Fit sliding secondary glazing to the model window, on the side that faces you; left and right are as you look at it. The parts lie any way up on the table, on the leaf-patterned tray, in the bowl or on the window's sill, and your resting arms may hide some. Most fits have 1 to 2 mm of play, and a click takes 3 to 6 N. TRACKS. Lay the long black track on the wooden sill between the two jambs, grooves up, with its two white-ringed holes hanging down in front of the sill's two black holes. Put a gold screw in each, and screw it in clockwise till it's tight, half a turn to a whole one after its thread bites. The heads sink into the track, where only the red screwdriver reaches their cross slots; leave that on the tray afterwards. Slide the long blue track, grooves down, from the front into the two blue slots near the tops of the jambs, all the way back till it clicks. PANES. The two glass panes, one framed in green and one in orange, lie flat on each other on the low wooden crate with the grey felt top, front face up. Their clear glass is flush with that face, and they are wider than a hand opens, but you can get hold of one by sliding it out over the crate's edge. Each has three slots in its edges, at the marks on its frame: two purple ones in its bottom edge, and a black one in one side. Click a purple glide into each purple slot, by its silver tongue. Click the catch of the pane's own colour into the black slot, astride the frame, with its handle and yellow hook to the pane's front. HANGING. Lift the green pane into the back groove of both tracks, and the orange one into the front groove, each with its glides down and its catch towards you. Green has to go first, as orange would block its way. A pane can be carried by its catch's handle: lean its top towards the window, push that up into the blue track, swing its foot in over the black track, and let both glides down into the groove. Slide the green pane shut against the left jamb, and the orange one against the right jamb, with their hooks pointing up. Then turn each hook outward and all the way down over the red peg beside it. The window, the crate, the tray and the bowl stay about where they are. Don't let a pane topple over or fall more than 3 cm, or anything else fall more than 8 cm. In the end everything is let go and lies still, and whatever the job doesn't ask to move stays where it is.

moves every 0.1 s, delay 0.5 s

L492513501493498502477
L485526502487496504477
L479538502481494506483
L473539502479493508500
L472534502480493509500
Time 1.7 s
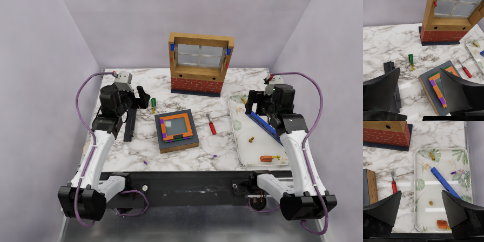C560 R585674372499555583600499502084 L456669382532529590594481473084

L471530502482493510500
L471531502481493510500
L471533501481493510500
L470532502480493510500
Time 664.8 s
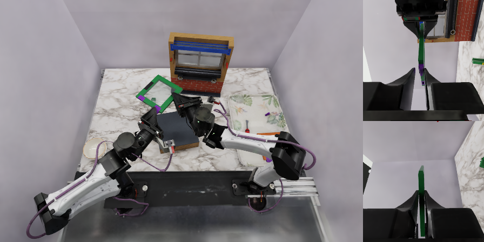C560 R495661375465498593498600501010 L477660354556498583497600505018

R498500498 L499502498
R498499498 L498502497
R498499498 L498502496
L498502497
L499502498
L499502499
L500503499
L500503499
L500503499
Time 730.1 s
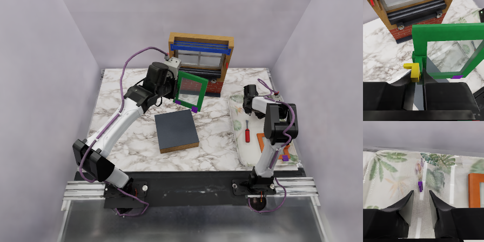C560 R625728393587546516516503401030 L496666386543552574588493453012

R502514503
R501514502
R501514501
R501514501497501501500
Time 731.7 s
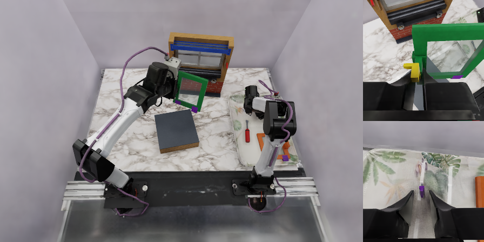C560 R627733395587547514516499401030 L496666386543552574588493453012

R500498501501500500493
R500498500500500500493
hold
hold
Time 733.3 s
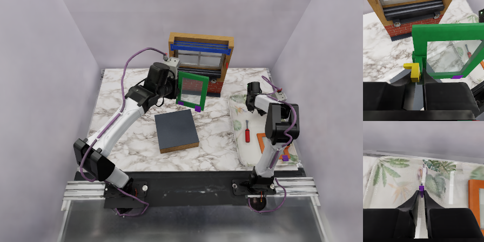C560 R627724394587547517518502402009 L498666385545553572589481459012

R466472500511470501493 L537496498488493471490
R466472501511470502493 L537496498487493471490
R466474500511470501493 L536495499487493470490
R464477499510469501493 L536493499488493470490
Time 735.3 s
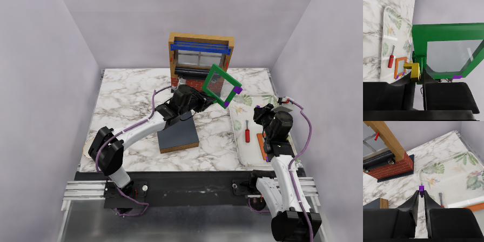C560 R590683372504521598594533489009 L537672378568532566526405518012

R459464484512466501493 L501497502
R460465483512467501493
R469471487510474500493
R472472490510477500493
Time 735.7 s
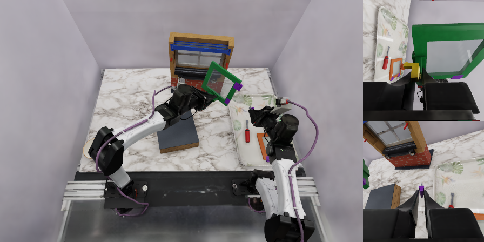C560 R581680368477517596592536516009 L537669379568528567522404518012

R476474493510480500493
R478476495509482500493
R480480497508485501493
R483483501506488501493
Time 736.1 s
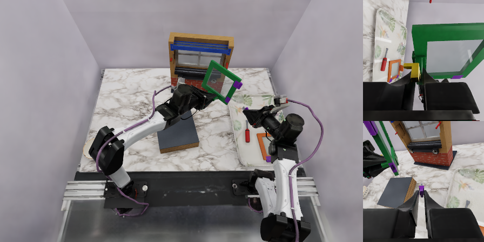C560 R571673363452509587583536542009 L537669380568527569520404518012

R484485503505491501493
R486488506504494500493
R487488508503495500493
R489488509504497500493
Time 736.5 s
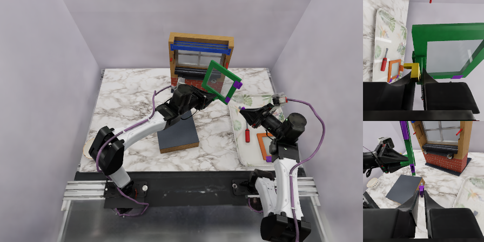C560 R566668361439503579576532557009 L537669380568527569520404518012

R492489510504498500493
R495491509504499501493
R497491508503499501493
R498491506503499501493
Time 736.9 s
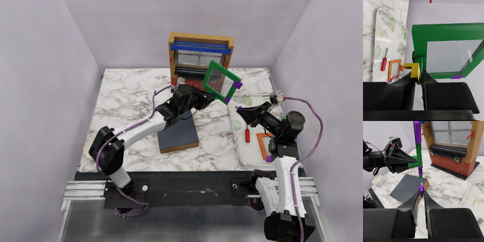C560 R562666360433501575571531563009 L537669380568527569520404518012

R497493505
R497493505
R497493505
R498494504
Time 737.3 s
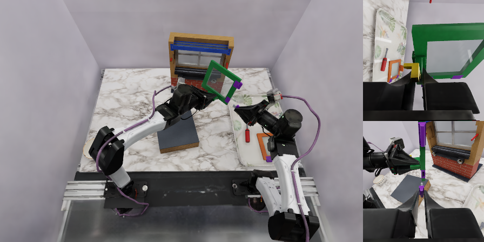C560 R560665361432501574570530564009 L537669380568527569520404518012

R499494503
R499494501
R499497500
R499498499
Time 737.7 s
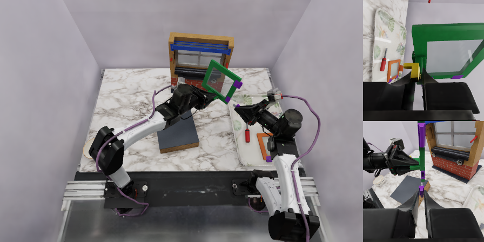C560 R560665362432500574570530565009 L538668380568526569520404517012

hold
hold
hold
hold
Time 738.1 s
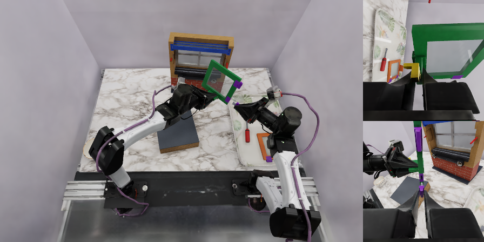C560 R560664364432499573569531565009 L538668380568526569520404517012

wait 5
R499501500
R498501501
R497501502
R497501504
R499501505
R499501507
R500500508
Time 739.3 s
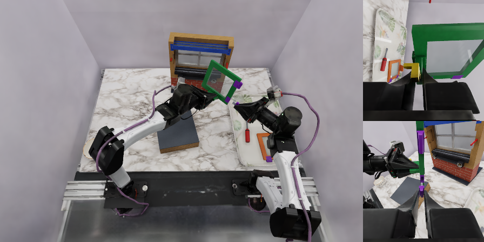C560 R559663364432499573569530566009 L538669380568527569520404518012

R499499508
R499498508
R499498508
R500498507
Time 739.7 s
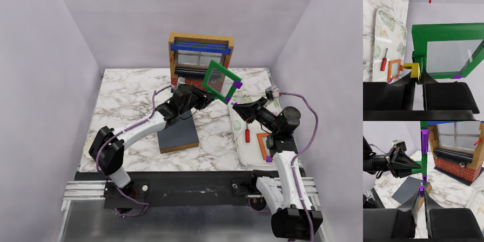C560 R558664363430499572568530566009 L538669380568527569520404518012

R502498506
R502497505
R502497504
R502497504
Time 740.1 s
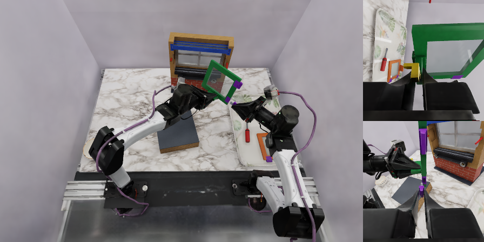C560 R557664364430500572568531566009 L538669380568527569520404518012

R501498503
hold
hold
hold
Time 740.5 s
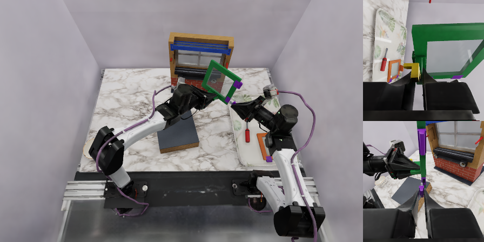C560 R557664365431500572568532566009 L538669380568527569520404518012

hold
L501500499
hold
L502500498
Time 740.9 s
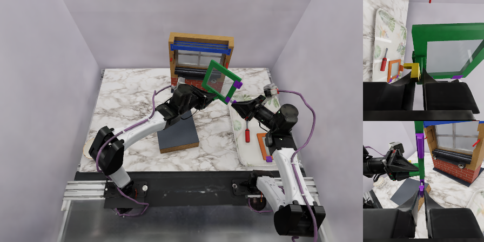C560 R557663366432499573569531565009 L538669380568527569520404518012

L502500498
L502500498
hold
hold
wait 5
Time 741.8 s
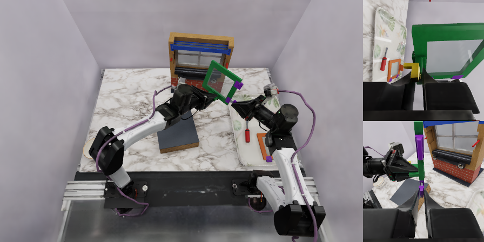C560 R557663366432499573569531565009 L538669379568527568520404517012

hold
hold
hold
hold
L501500499
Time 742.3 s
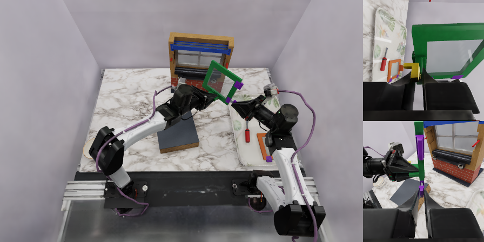C560 R557663366432499573569530565009 L538669379568527569520404517012

L502500498
L502500498
L502500499
hold
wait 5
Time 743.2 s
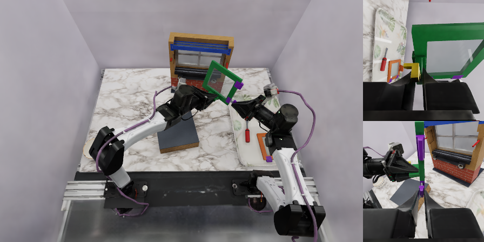C560 R557663366432499573569530565009 L538669379567527569520404517012

hold
L501500498
L501500498
L502500497
L502500497
L502500498
L501500498
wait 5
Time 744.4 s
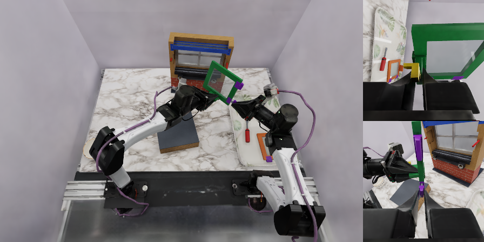C560 R557663366432499573569530565009 L539668379567527569520404517012

hold
L501501499
L502501497
L504501496
L505501495
L506500494
L507501493
L507501493
L506501493
